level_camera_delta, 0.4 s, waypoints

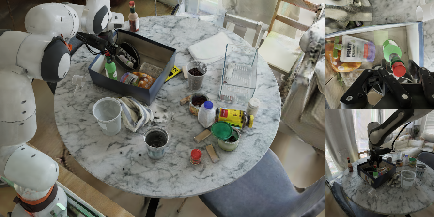R -239 1102 1067, 0 100 0, -82 0 57, 46. Camera 1266, 0 82 58, 100 0 0

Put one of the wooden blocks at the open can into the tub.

R550440460508508495499
